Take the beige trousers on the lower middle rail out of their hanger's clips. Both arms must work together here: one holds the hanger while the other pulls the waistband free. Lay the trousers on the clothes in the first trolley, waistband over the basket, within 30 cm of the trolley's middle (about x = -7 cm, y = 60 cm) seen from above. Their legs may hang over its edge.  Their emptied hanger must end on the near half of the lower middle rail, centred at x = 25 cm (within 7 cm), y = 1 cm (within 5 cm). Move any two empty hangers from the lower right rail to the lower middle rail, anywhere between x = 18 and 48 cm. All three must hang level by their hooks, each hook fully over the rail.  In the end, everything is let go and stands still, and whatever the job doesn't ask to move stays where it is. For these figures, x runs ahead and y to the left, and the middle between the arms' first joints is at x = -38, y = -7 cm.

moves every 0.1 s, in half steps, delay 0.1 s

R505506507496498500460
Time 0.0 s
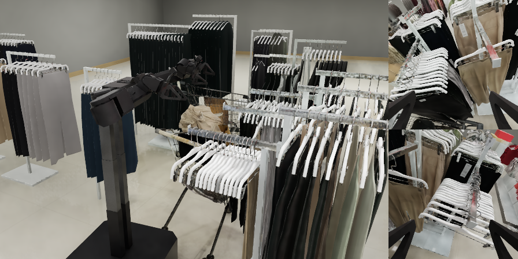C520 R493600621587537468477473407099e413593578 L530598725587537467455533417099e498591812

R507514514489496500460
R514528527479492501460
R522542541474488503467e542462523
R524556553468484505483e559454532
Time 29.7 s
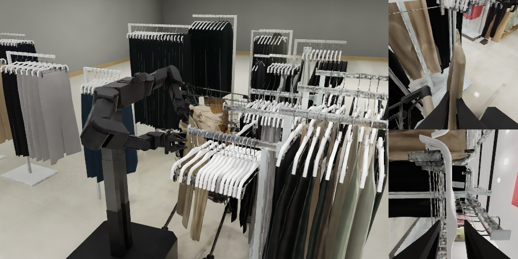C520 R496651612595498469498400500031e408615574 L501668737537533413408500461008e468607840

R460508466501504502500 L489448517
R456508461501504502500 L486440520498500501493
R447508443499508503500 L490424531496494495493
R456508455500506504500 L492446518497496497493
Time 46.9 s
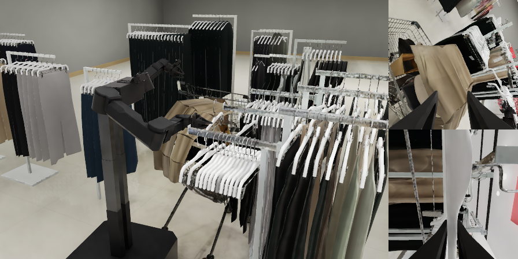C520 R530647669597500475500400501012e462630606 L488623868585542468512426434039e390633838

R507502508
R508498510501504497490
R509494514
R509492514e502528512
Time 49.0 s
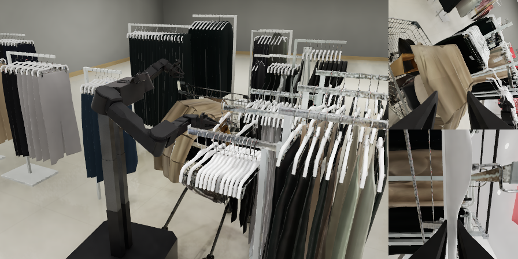C520 R540648671596500473500400500012e463640611 L488623868585542468512426434039e390633838

R557500458500514500490e505506509
R537502473504510500490
R531510480501508502490
R533508479501510502490
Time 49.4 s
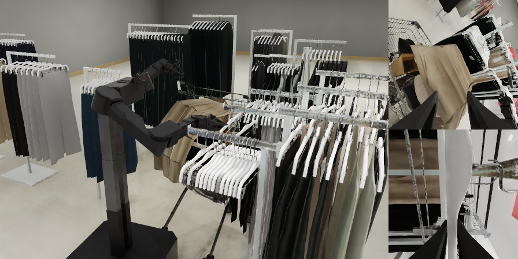C520 R549648664594499467500400500013e464640612 L488623868585542468512426434039e390633838

R536508476501510502490
R525504480500508500490
R519506482500506500490
R517508487500504500490e501516508
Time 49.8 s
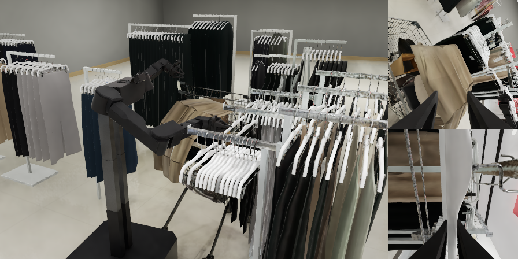C520 R554649661593500462500400500012e466640614 L488623868585542468512426434039e390633838

R515508490e499518509
R514512491503506501490
R510510492
R507506495
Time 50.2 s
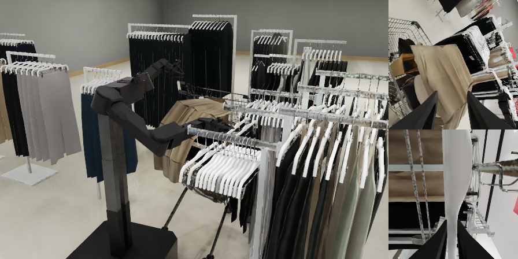C520 R557651660592500460500400500012e466642615 L488623868585542468512426434039e390633838

R504510494
R502512495
R501508497
hold
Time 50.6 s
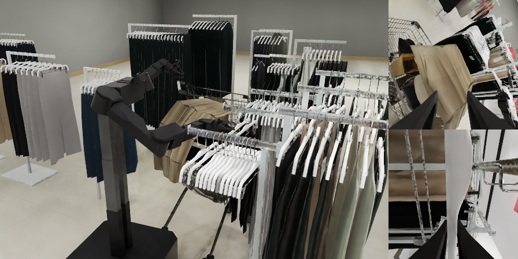C520 R557652659591500459500400500012e466643616 L488623868585542468512426434039e390633838

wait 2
R500502500500500500520
R500504500500500500520
R500504500498500501518
R500506500
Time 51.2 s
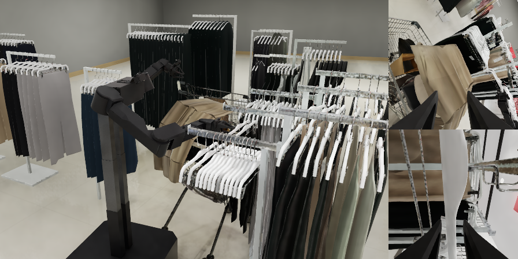C520 R558652659591500459499400500030e466643616 L488623868585542468512426434039e390633838

R500504500
R499504498
R485504506
R470504511
R447502524500492500500
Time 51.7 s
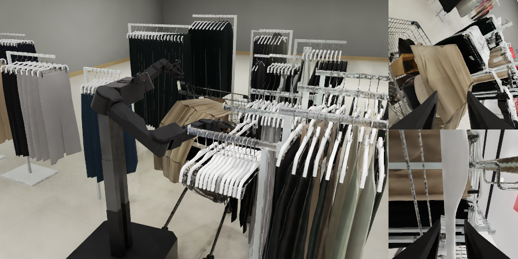C520 R557652659591500458500400500031e465644616 L488623868585542468512426434039e390633838

R429498539502482499500e471524472
R443500525500486500500e472524476
R444502497503480501500
R440486475504472499500
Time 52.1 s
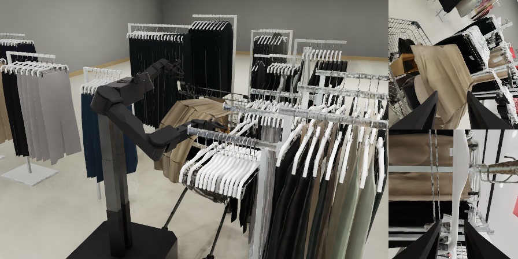C520 R547654664594501466501400501031e461647612 L488623868585542468512426434039e390633838

R441486460502478499500
R444490459500484500500
R445494467502482499500
R437494457504482500500
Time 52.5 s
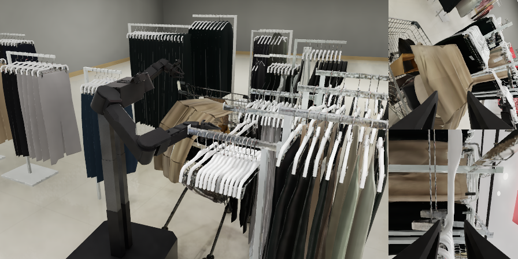C520 R538651656598498478499400501031e450645599 L488623868585542468512426434039e390633838

R455504459501492502500
R459502464
R457498469503498501500
R443498451501502502500
